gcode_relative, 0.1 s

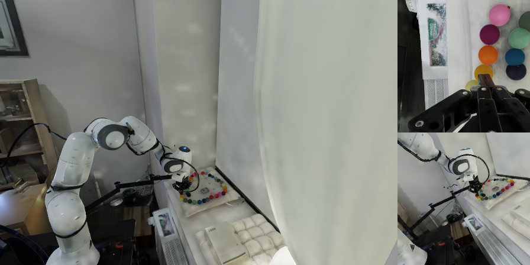R 504 316 107, -5 17 -99, 99 16 -2, 2. Camera 392 -695 896, 21 92 -34, 98 -22 0

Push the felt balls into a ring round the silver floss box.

G91 G1 X-7.0 Y-4.1 Z-6.1 A-0.8 B-0.4 C0.5 S2.1
